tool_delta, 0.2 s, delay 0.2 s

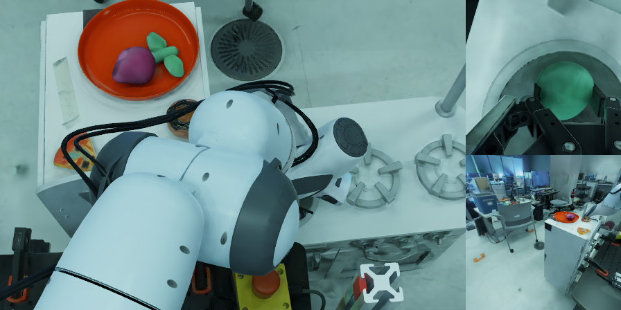R 68 1208 453, -35 93 5, -38 -19 91, 56. Camera 822, 0 91 42, 100 0 0

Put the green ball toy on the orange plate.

R511503451500499498460
